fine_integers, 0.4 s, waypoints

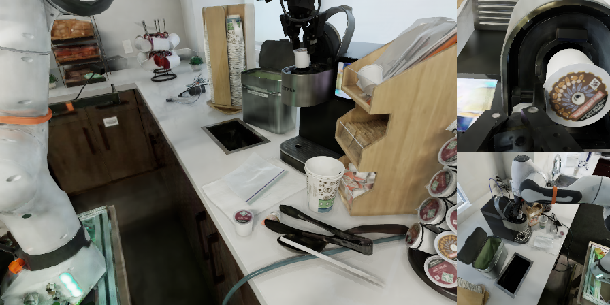R 708 65 347, 17 2 -99, -13 99 0, 49. Camera 194 -549 479, 34 80 -49, 90 -43 -8
70819,6472,34728,-1871,29658,129,4911

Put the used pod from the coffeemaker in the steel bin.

70405,21663,34880,-2481,28790,341,3901
